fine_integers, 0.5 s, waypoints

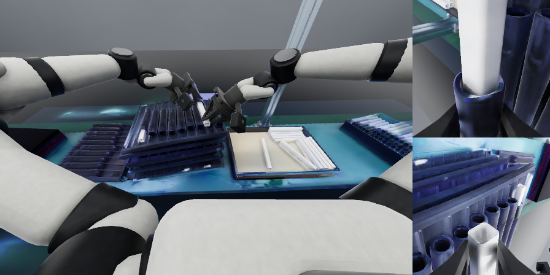R 404 56 325, -5 72 -69, -18 67 72, 22. L 526 96 326, 30 -64 -71, -18 69 -70, 29. Base. Camera 62 59 597, 69 0 -72, 0 -100 0
40418,5619,32502,-2854,28501,12314,2227,52558,9574,32559,-4191,26928,-10722,2945,0,0,0

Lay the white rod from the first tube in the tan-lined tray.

31332,1302,32036,-3113,28807,11792,784,52818,9701,32675,-4256,26870,-10707,1726,0,-1,0
